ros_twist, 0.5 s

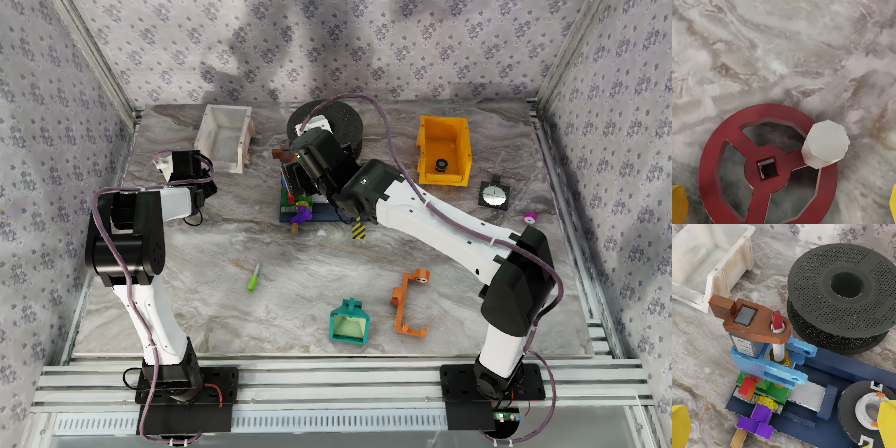R 363 41 258, 75 29 -60, 37 -93 2, 79. L 461 384 29, 57 41 -71, 58 -81 0, 83. Camera -161 -6 947, 49 1 -87, -1 -100 -1

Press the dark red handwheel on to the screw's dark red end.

right_twist: {linear: {x: 0.000, y: 0.000, z: 0.000}, angular: {x: 0.00, y: 0.00, z: 0.00}}
right_gripper: {position: 0.080}
left_twist: {linear: {x: 0.012, y: 0.010, z: -0.016}, angular: {x: 0.00, y: 0.00, z: 0.00}}
left_gripper: {position: 0.084}
